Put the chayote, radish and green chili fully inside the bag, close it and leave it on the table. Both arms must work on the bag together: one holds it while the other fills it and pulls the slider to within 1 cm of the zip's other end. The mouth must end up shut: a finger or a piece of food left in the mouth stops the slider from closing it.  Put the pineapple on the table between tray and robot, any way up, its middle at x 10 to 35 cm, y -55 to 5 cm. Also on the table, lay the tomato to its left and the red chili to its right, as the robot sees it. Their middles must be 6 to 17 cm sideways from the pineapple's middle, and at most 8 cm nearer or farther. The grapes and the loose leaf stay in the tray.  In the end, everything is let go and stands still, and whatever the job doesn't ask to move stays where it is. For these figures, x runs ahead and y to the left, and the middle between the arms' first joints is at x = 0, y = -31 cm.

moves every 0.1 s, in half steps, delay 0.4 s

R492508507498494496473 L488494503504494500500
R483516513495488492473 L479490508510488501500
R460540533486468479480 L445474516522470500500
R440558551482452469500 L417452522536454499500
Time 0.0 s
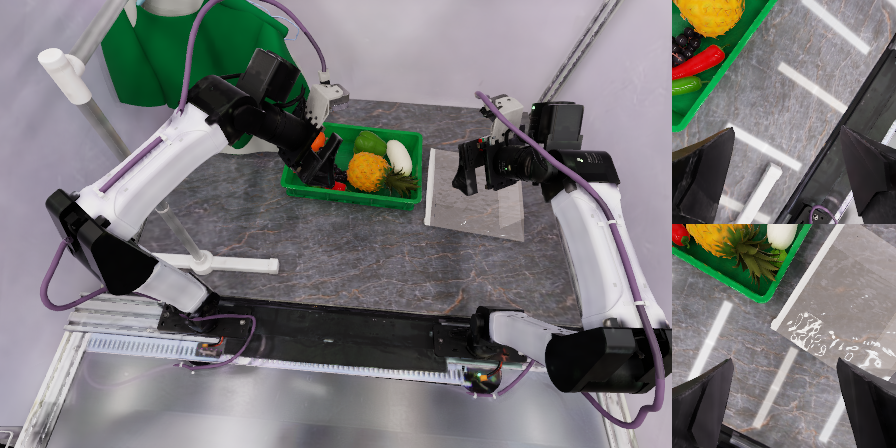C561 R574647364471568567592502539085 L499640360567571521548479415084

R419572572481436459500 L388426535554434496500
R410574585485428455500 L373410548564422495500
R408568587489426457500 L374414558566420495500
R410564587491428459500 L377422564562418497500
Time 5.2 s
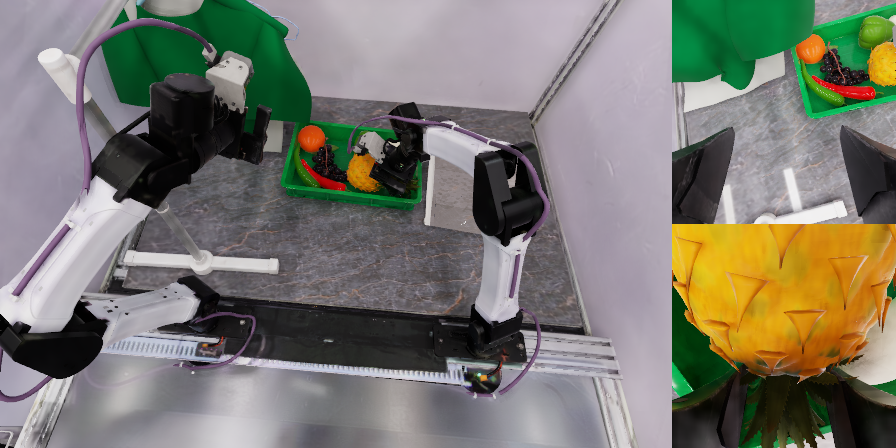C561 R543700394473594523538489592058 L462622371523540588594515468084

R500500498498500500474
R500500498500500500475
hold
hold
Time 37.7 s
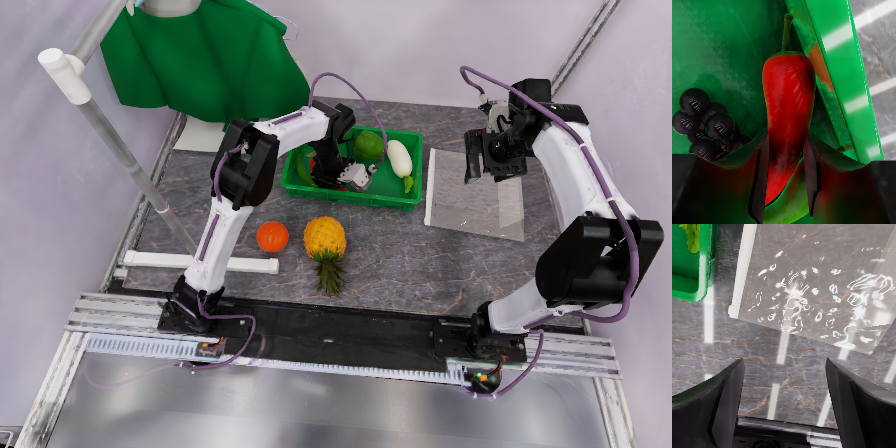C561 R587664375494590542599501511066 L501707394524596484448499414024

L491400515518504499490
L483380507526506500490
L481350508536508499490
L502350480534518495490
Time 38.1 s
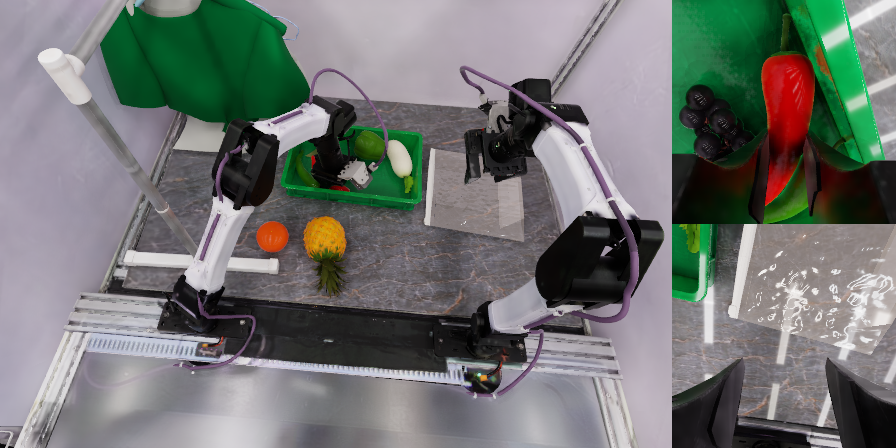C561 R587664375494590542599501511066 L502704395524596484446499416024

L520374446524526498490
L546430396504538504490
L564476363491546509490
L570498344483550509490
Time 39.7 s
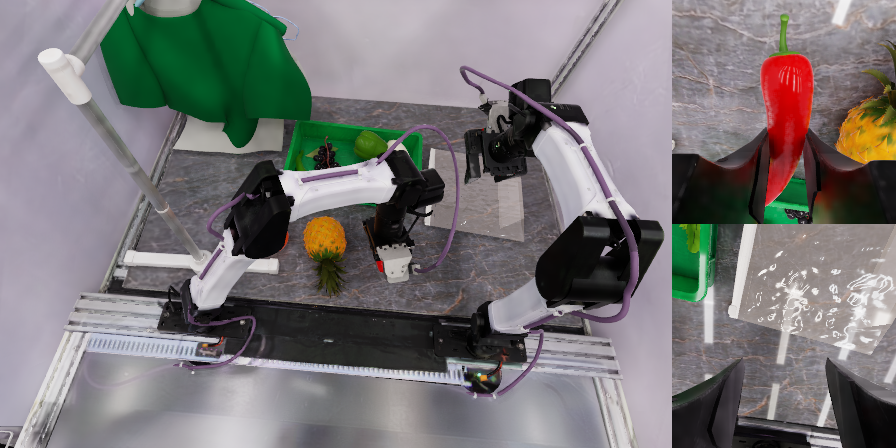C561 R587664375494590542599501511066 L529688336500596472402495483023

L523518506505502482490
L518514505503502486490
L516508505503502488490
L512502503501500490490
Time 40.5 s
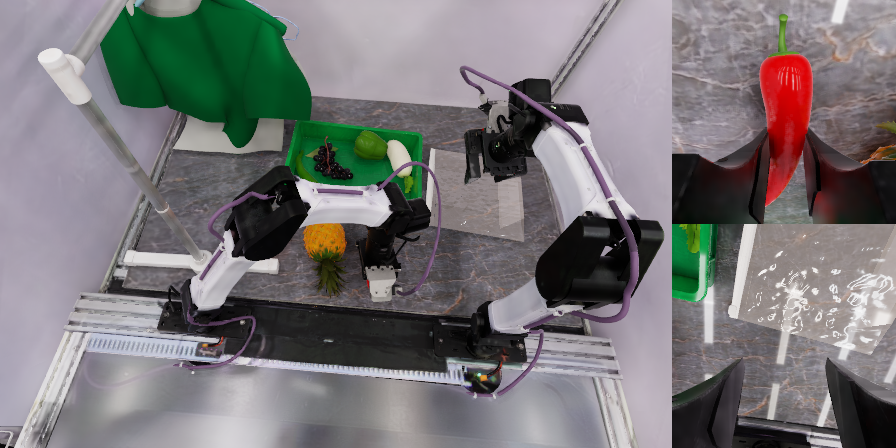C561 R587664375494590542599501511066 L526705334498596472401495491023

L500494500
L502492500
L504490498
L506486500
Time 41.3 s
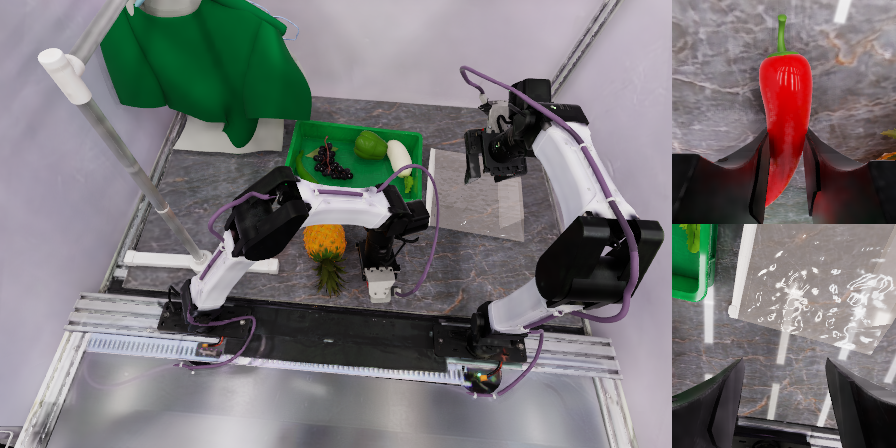C561 R587664375494590542599501511066 L526706334499596472400496491023

hold
hold
hold
L498502500500500500526
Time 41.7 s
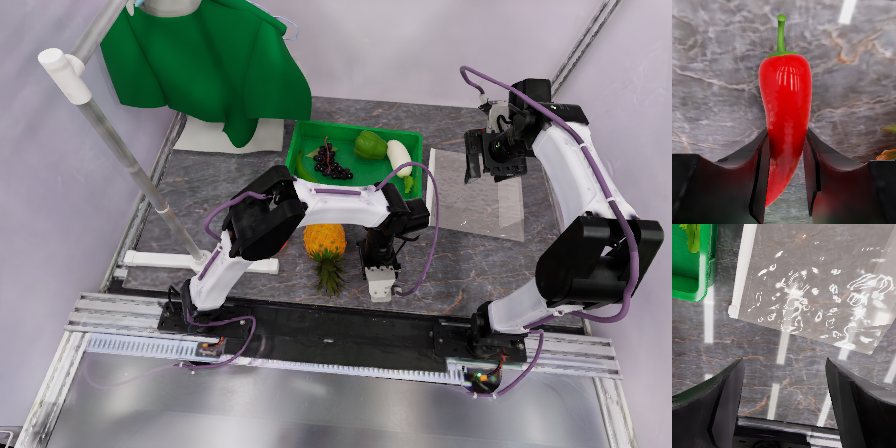C561 R587664375494590542599501511066 L527705334501596472400498491023

L500502500500500500526
L500502500500500500524
hold
hold
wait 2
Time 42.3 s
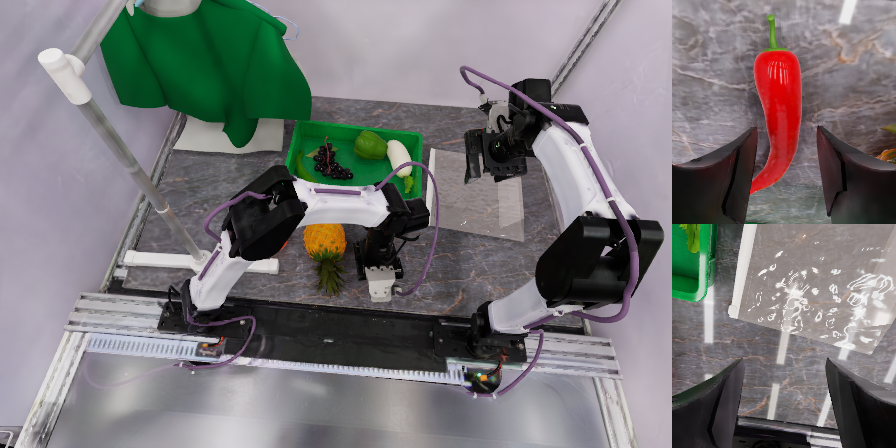C561 R587664375494590542599501511066 L527705334501596472400499491047

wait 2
L498486502
L498470504
L501440512500490496500
L506408520499480492500
L513386533497456482500
L511380543492436475500
R489502513502498494500 L498392546486420473527
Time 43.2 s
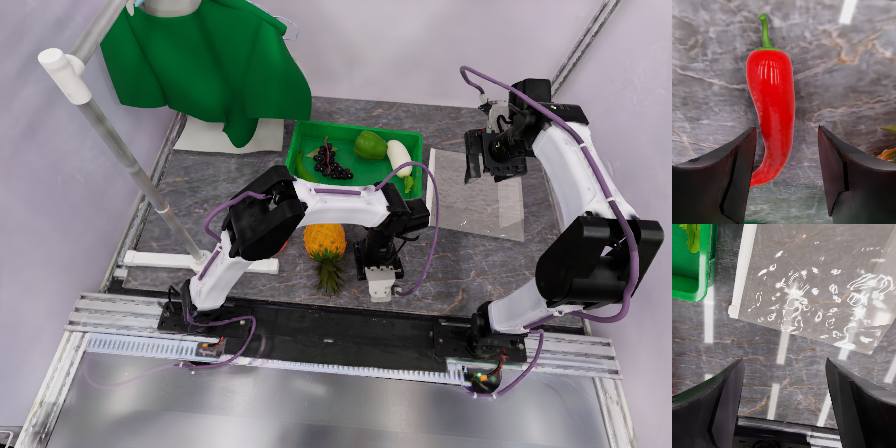C561 R587664375494590542599501511066 L527704333501596472400498491048

R478506524501498490500 L491404545480414471527
R448516558502494480500 L481416544471406468519
R421528592504492470500 L477422544465402467500
R401538626507492461500 L476422550461400463500
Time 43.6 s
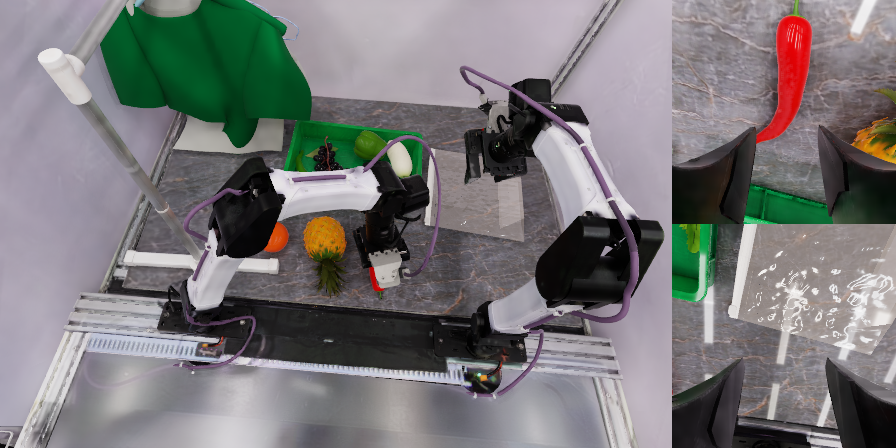C561 R587664375494590542599501511066 L529690338515595472403508475052

R395540642513494459500 L480418554461398459500
R395544642521498458500 L480416556456402453500
R396546638525498462500 L479416560454404449500
R403548626525500466500 L479414566450410444500
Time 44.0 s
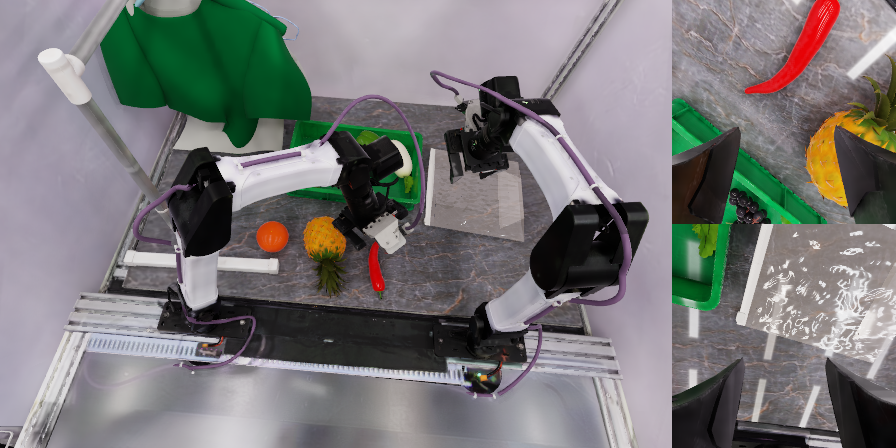C561 R577668380500592539598493518066 L523677344540588474425515436075

R411548617526500468500 L477412572447414438500
R435544597524502472500 L478412574445422432500
R454540578522502476500 L476410576444428428500
R482530552519504481500 L483412571448438430500
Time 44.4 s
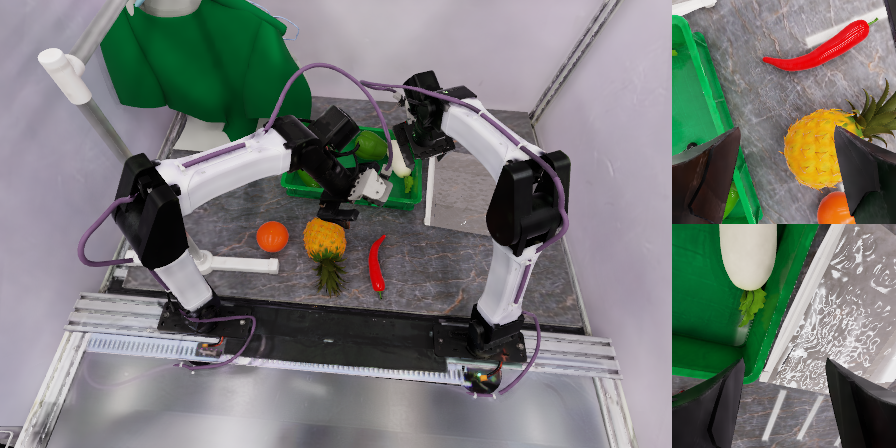C561 R557678398513589543593474526066 L515666352566574486467511406075

R497520538517504485500 L491412569455444431500
R502506532515502489500 L512420557463456441500
R500500524513502493500 L526428550472464448500
R501504516510500493500 L535438541481474459500
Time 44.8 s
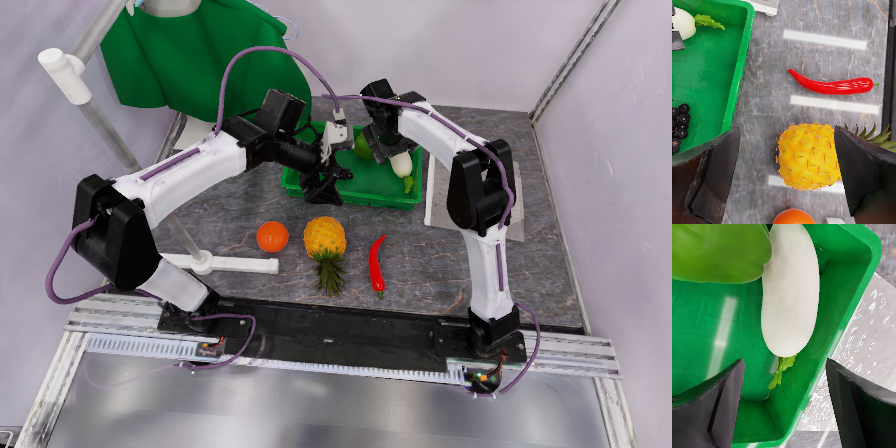C561 R546688410522585549588462527066 L507656363586551503510490401075

R501508512505500492500 L535450537487478467500
R503508508503500492500 L528462530494484478500
R501504508503500492500 L520476527499486486500
R499504508504500494500 L514486525501490492500
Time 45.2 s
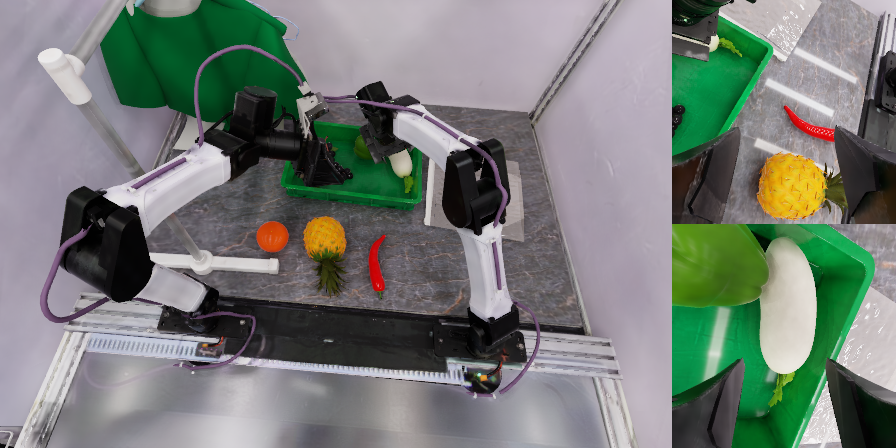C561 R546689413524581553588458524066 L507649369594531516526466410075

R498506506 L510492523502490494500
R498504506 L508494523502490496500
R500500504 L508496523502492496500
R500496504 L506498522502492498500
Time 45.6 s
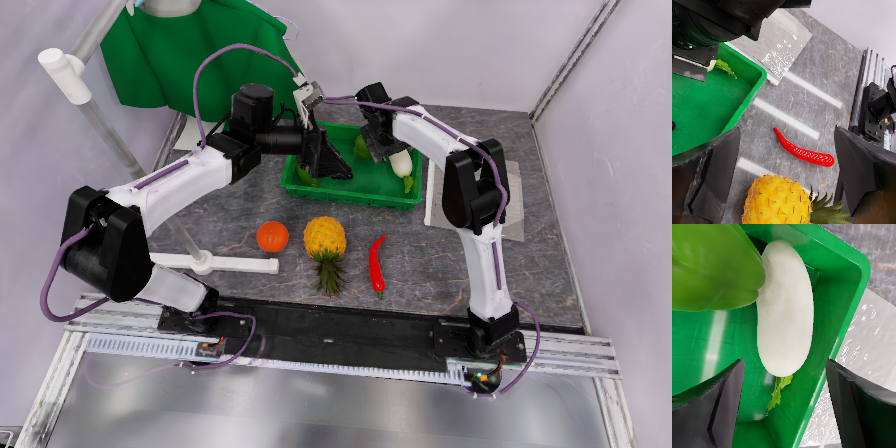C561 R546689414526580554587456523066 L509644370595523519527459413075

R500496502 L505502516
R500496502 L505504510
R498496502 L502502506
R498496502
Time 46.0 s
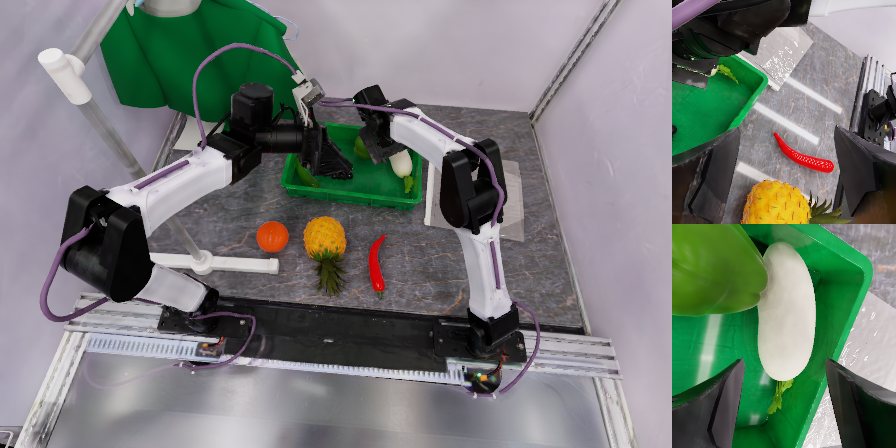C561 R546690414528579554586454523066 L510643372595521522529459413075

R500496502
hold
hold
hold
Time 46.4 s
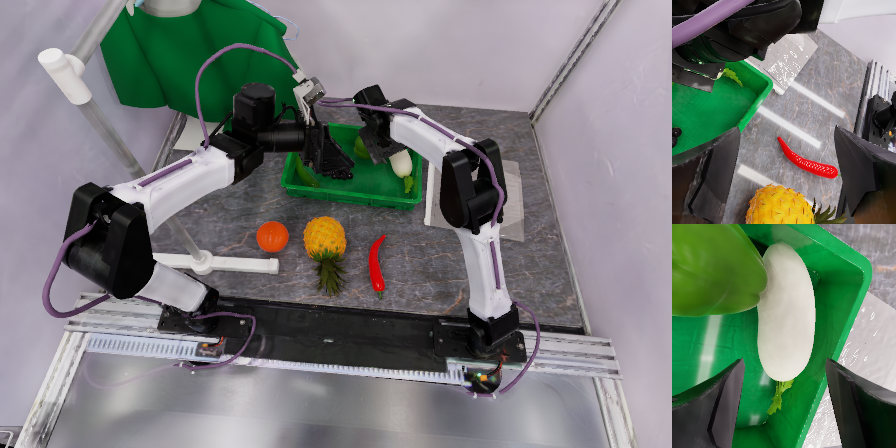C561 R546690414528579555586454523066 L511644373595521524530459414075

R504508502
R508518505
R515532507
R521546506
R524556502
R528560500494500498500
R524556500
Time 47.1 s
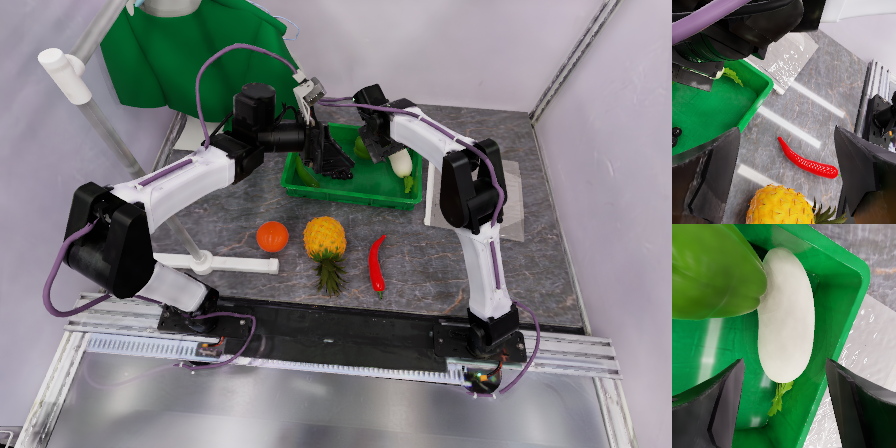C561 R545690415527578556586455522066 L511644374595521524531459414075

R520554498
R518552497494498500500
R516550497494498500500
R514542495494498500500
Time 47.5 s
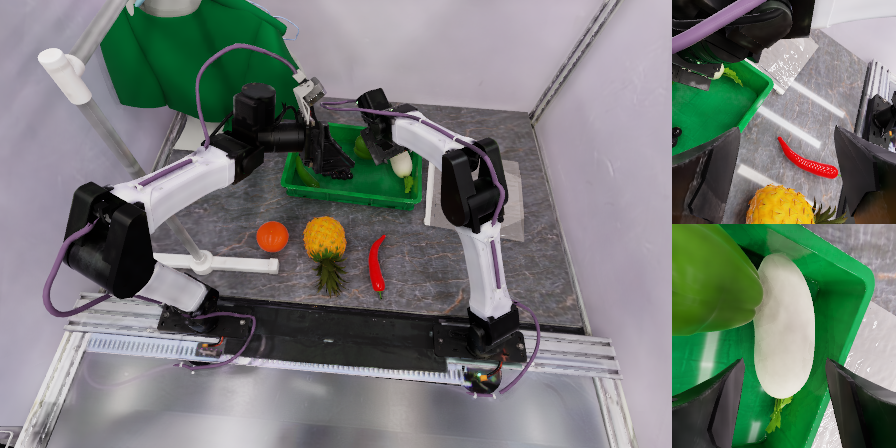C561 R548694417527578557586454521066 L511644374595521524531459414075

R509536491494498502500
R507530489492498503500
R505526488492498503500
R505524488492498503500
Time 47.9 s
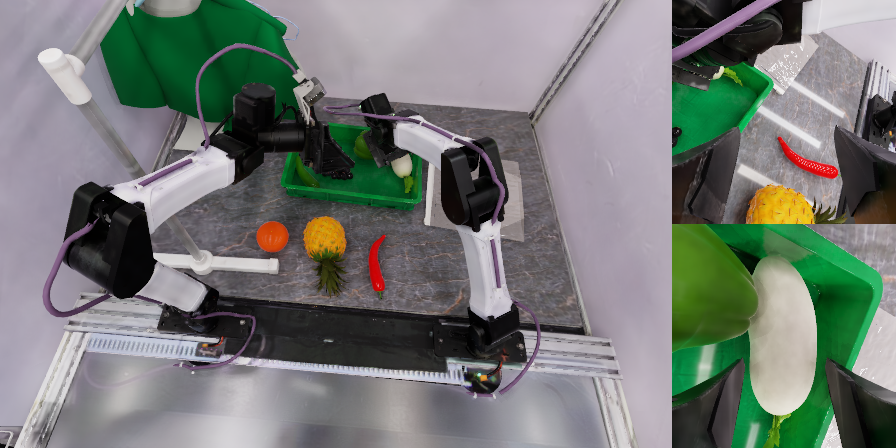C561 R550698418528577557586453521066 L511644374595521524531459414075

R505524488492498503500
R505522490492498501500
R505516492
R502508496
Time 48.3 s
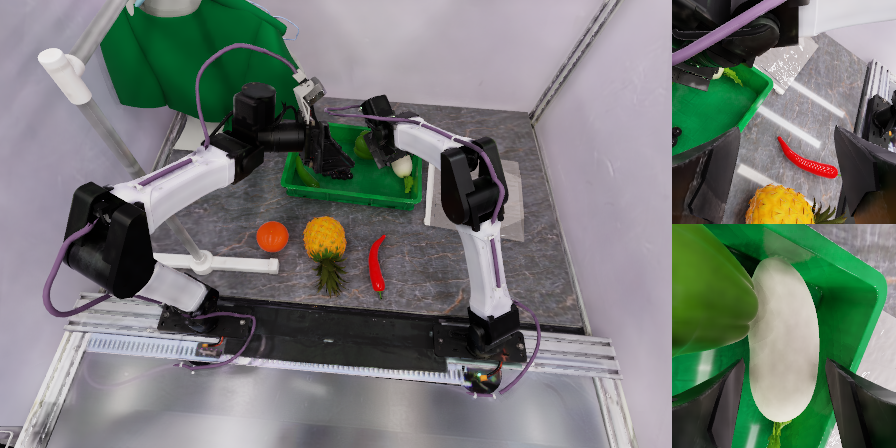C561 R550699418528577557586454521066 L511644374595521524531459414075

R500504496
hold
hold
hold
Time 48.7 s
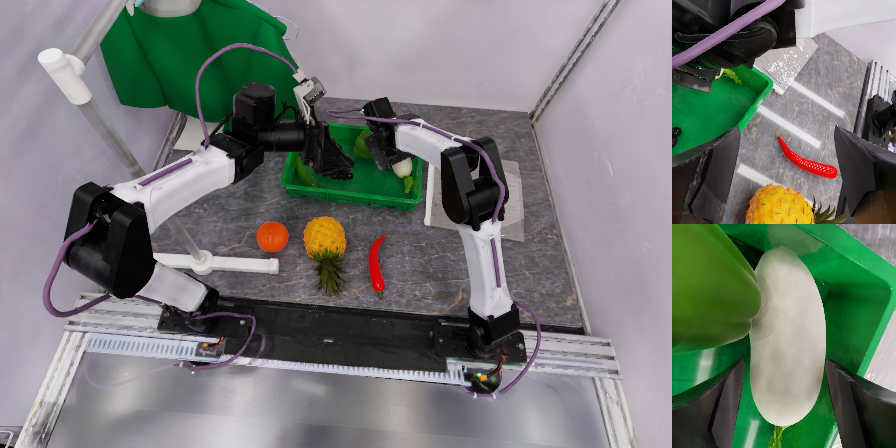C561 R551701417527579555586455523066 L511644374595521524530459414075

R500502498500500500460
R500502498500500500460
R500502498500502500460
R500500498500502500460
R500500498500500500460
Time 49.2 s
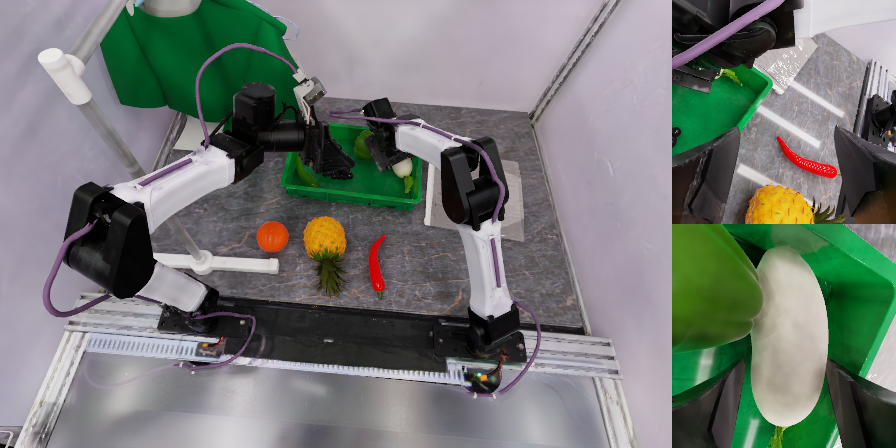C561 R551702417526579555586455524061 L511644373595521523530459414075

R500500498500500500460
hold
hold
R500484498
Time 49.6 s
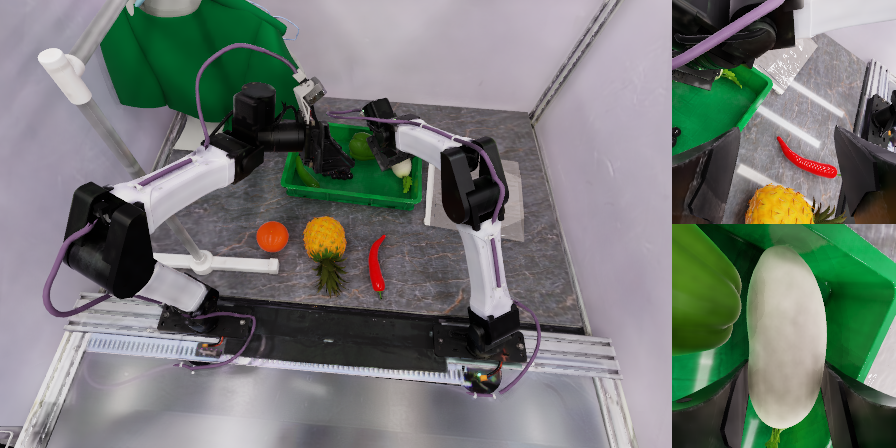C561 R551702417526579555586455524055 L511644373595521523530459414075

R498470498
R496440496
R494410496
R496378498494496502490
R494354506492490507490
R491350491485470511490
R492366469475450510490
R491398435467426511490
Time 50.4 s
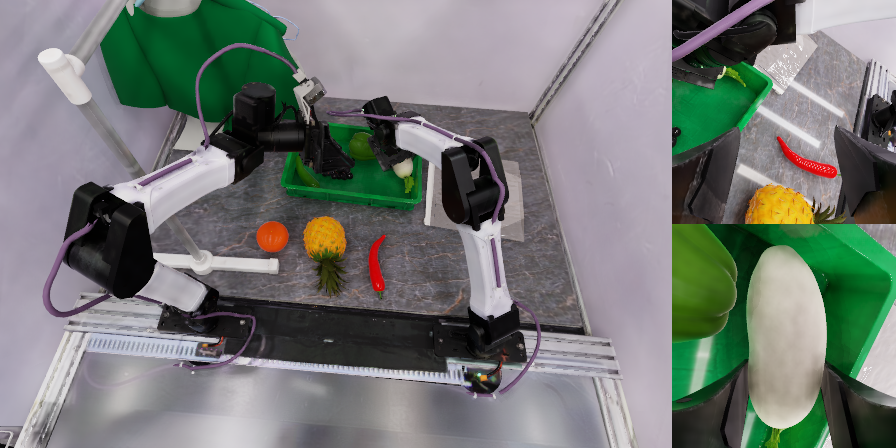C561 R551699416528581552585454525054 L511644373595521523530459414075

R486398419467408515490
R473390412478396522490
R465388408484388527490
R461400409492386533490
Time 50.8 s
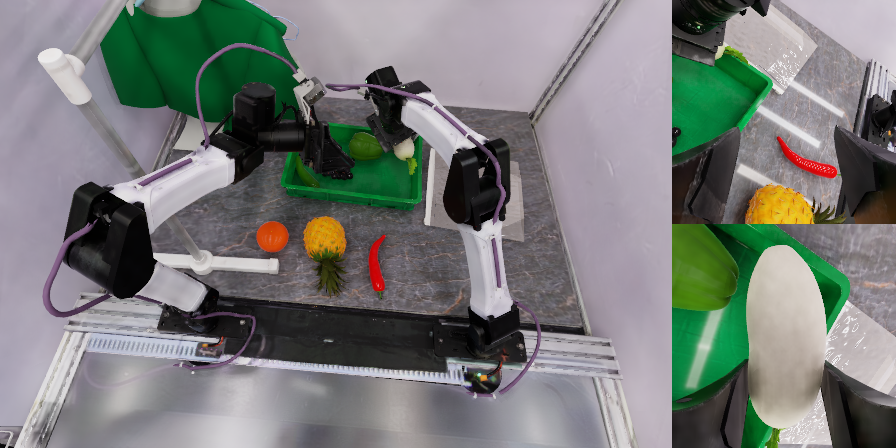C561 R549684416517585549583461539054 L511644373595521523530459414075

R459412411499384536490
R457420411505384542490
R455418413512386547490
R450416420516394549490
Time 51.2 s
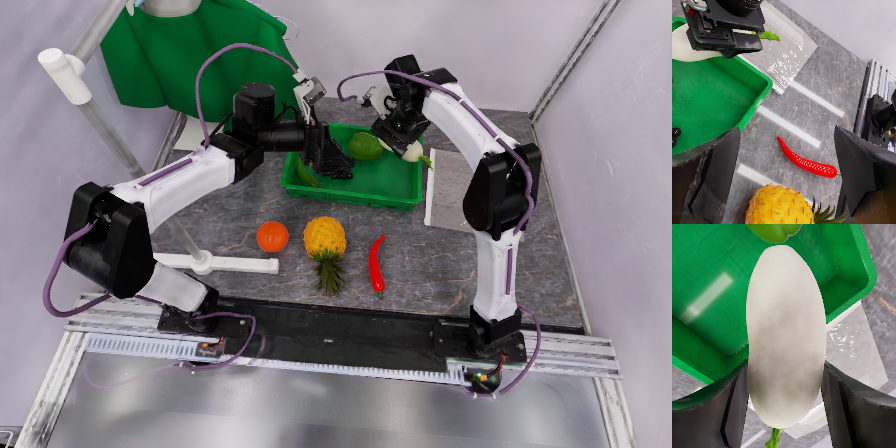C561 R547673404491592537560475576054 L511644373595521523530459414075

R448416422518402549490
R444420430515420543490
R443426436513436537490
R448432448508456529490
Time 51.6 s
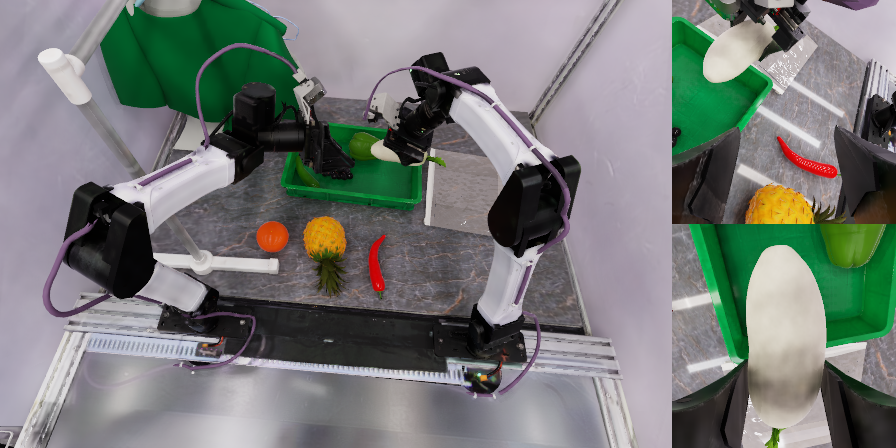C561 R544665392460589523519484597054 L511644373595521523530459414075

R455434457508470523490
R466436471507482517490
R472438478509488515490
R477440482509490515490
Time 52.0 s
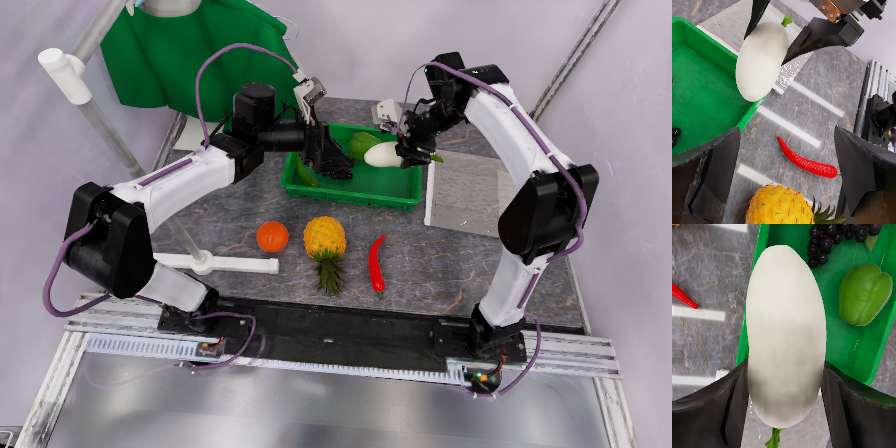C561 R538659384442581509488481597054 L511644373595521523530459414075

R479444484509492513490
R481444483509492513490
R481444483509492513490
R483448485509492513490
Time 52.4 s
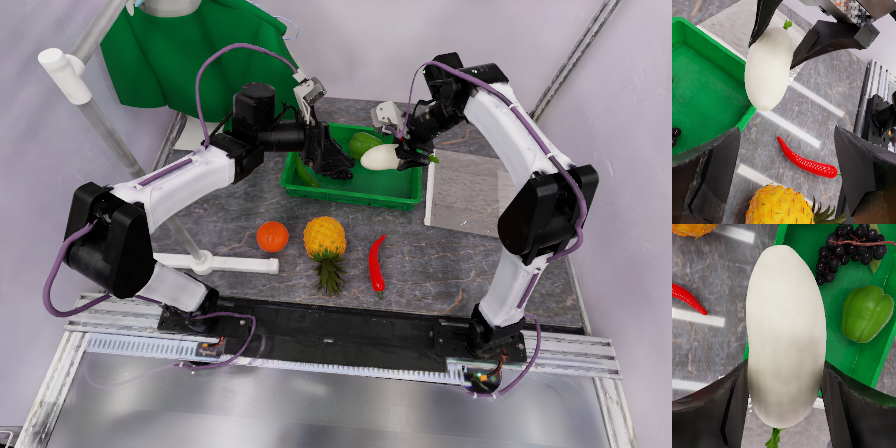C561 R536658382439579505483481597054 L511644373595521523530459414075

R487464489507494510490
R494486494
R498504500
R500512504
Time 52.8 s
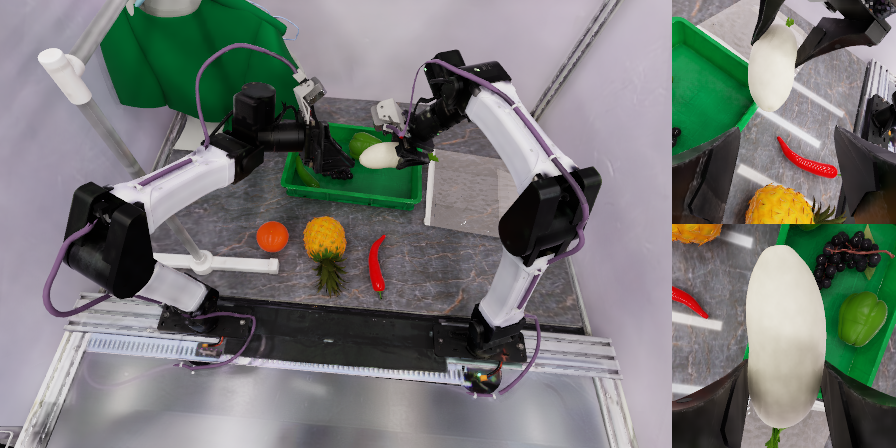C561 R535654381436577505482478596054 L511644373595521523530459414075

R500512504
R500512506
R500512506
R500512506
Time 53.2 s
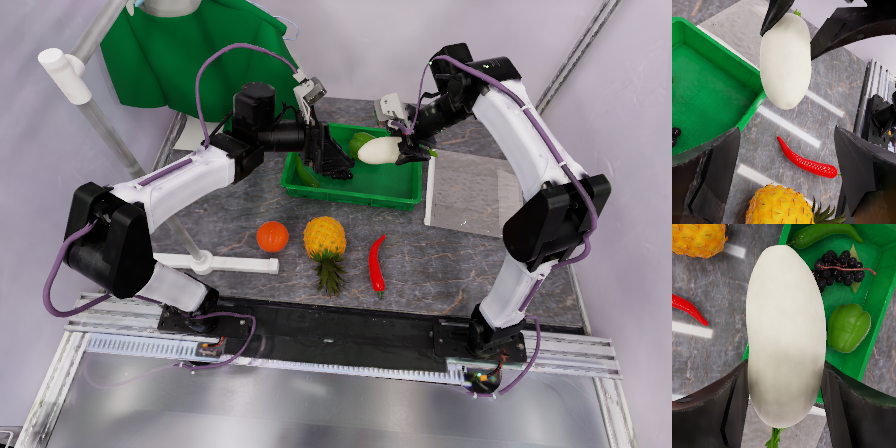C561 R534650380433574506480474595054 L511644373595521523530459414075

R500512506
R500508504
R502504504
hold
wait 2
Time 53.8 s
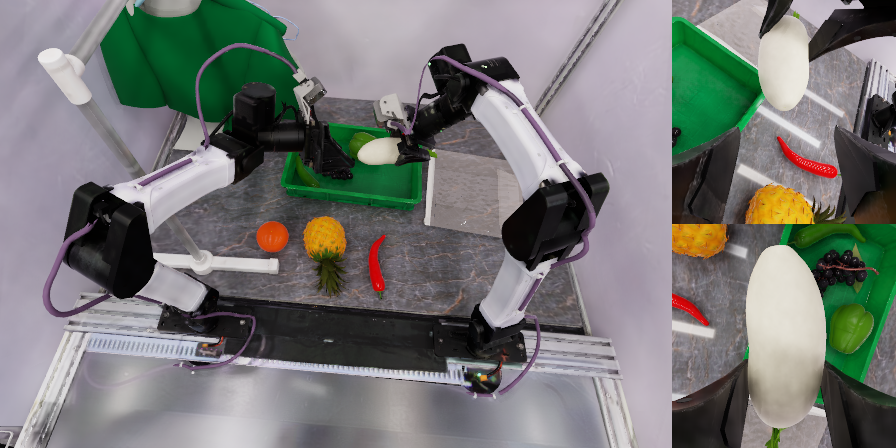C561 R534651380433574505480475595054 L511644373595521523530459414075

L512502503
L523504506
L547508514
L568512521
L572512527
L566510529502494498500
L558504530502492496500
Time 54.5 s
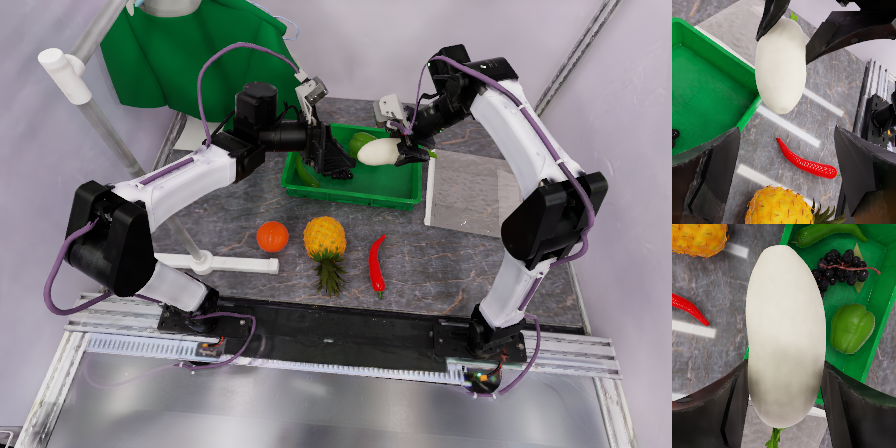C561 R534651380433574505480476595054 L512644373595521522529459414075

L554500530502490496500
L544498525502490496500
L536498521502490496500
L519496519500492496500
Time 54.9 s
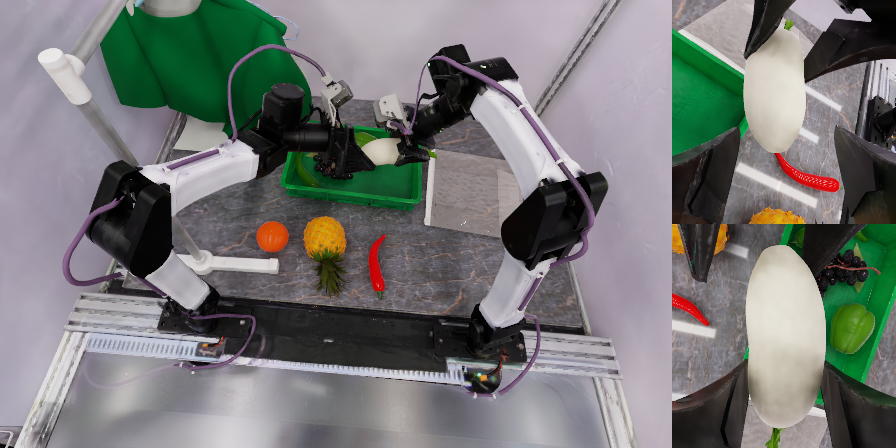C561 R534651380433574505480476595054 L523647375596523519527459413075

L511494517500492496500
L507494513500492496500
L505494512500492496500
L505496512500494496500
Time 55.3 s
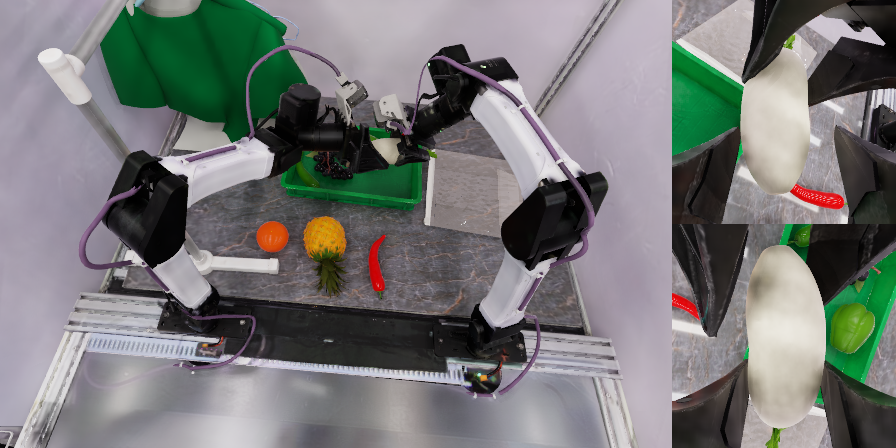C561 R534651380434575505480476595054 L529648377595522520528460413075

L505498510500494498500
L505500508
L502500504
hold
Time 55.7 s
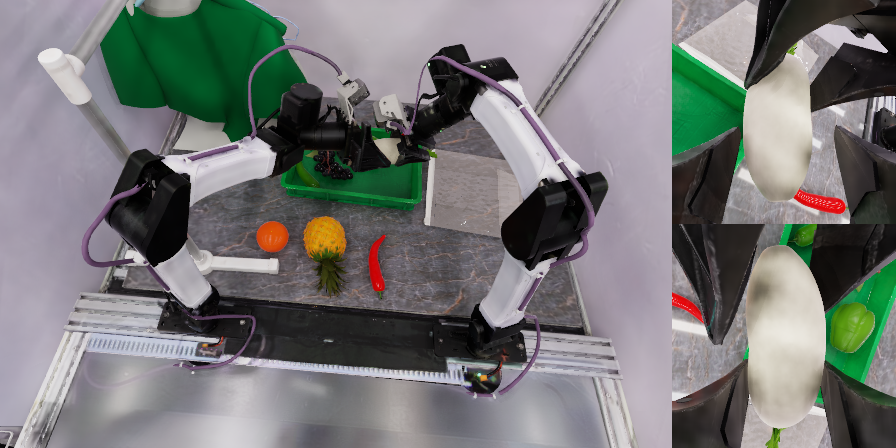C561 R534651380434575505480476595054 L530648378595521521528460413075

hold
L500500500500500500460
L500500500500500500460
L500500498500500500460
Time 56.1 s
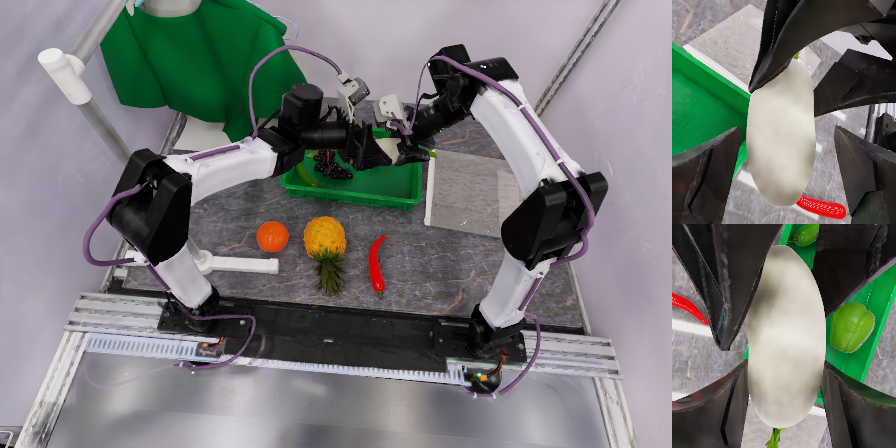C561 R534651380434575505480476595054 L530648379595521523530460414075

L502498494500504498460
L502498494500504498460
L502498494500504498460
L502498494
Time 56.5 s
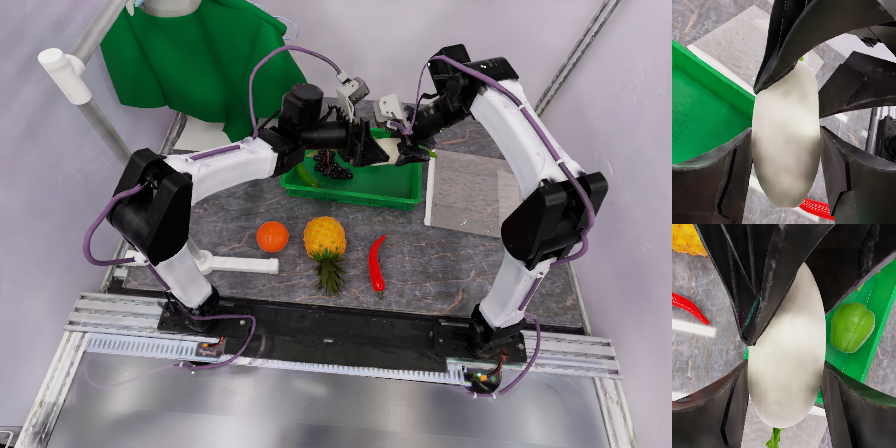C561 R534651380434575505480476595054 L530648379595521525531460414049

L502498494
L500498496
L500498496
L502498496
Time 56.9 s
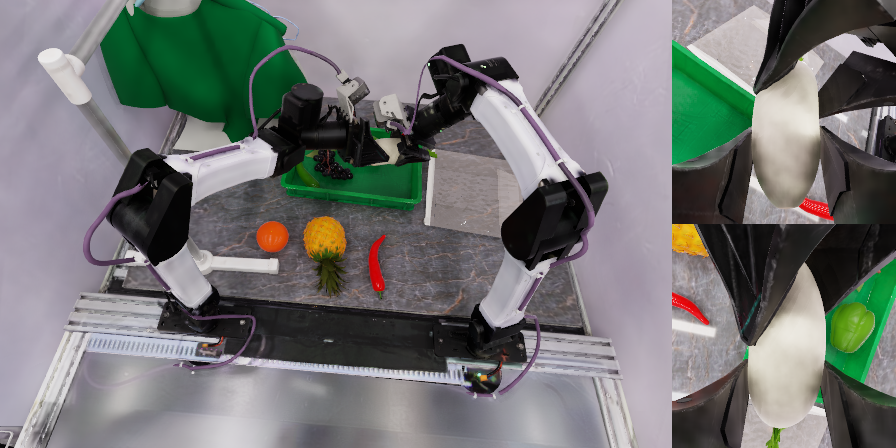C561 R534651380434575505480476595054 L530648379595521524531460414049

L502498496
L500498496
L500498496
L500498494
L500498494
L500498496
L500498496
L500498496
L500498494
L500498496
L500498496
L500498496
L500498496
L502498496
L502498496
L502498496
L502498496
L502498496
L502498496
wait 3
R498500500500500500522
R500502500500500500522
R500502500500500500521
L496504506500494504490
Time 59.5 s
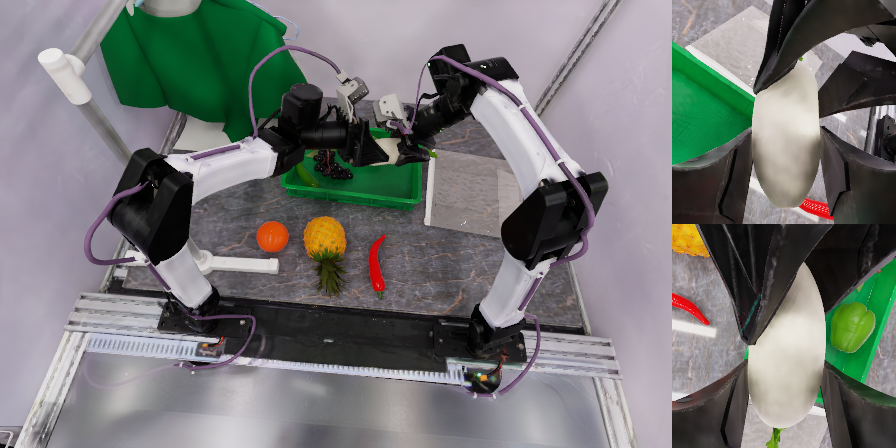C561 R534651380434575505481476595054 L530648379595520524530459414049

R500502496 L495510510498492506490
R500502496 L495510510498492506490
R502502496 L495510510498492506490
R502502496 L495510510498492506490
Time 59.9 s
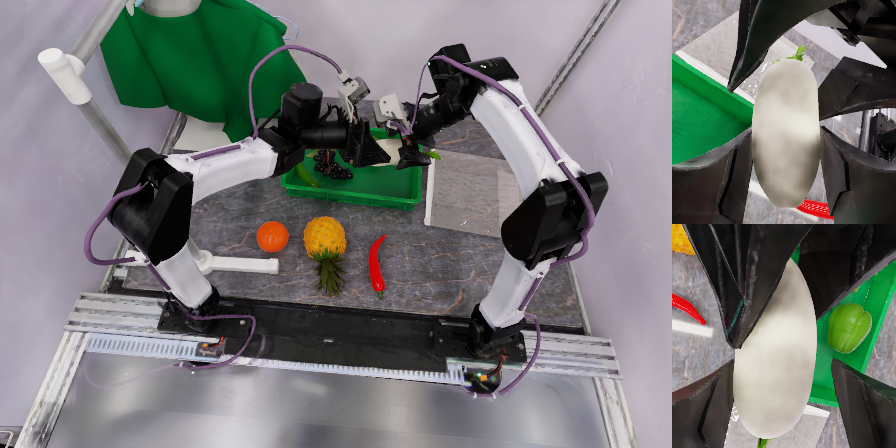C561 R534651380433574506480474595076 L531646378596518520526459412049

R502502496 L495510508498492506490
R514496497 L495508508498492504490
R526490498 L495508508498494504490
R556474496 L495508508498496502490
R584458494496504500500 L497504508
R599460480492508503500 L492498503506502504490
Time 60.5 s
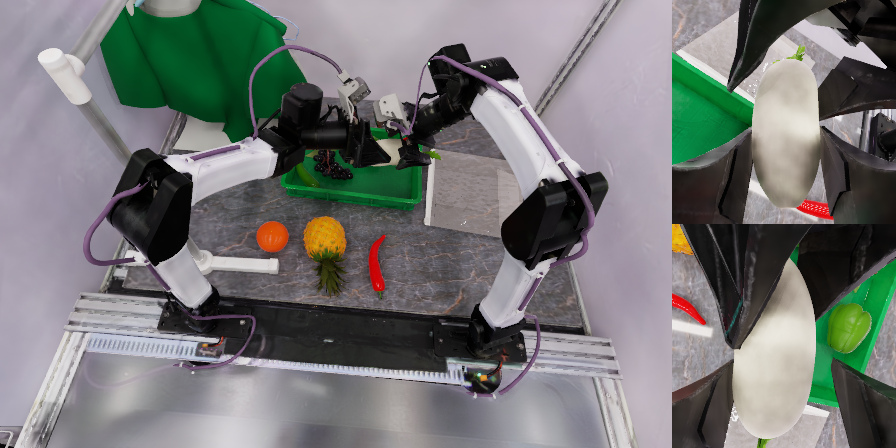C561 R534651380433574506480474595076 L531647378596519521527459413049

R599472462488512507500 L486492499510506505490
R583502452475524508460 L473476490527516512490
R566514451466538507460 L462458481541524517490
R548528466458556503460 L454438475554534520490
